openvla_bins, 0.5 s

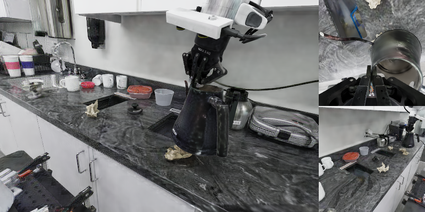R 94 -46 433, -21 82 53, 57 54 -61, 5. Camera 335, 7 -93 -36

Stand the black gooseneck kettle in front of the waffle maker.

173 144 126 128 128 128 0
